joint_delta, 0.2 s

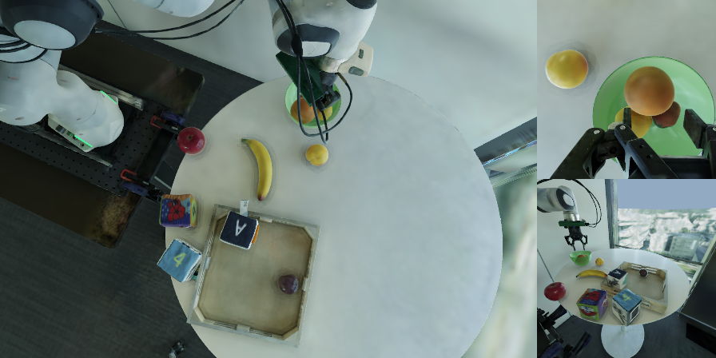R joints 19 24 9 -104 -9 120 -22, 552 260 123, -8 -13 -99, -81 59 -1, 59. Camera 610 -154 977, -8 19 -98, 92 40 0

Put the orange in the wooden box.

R498518502506498514476529
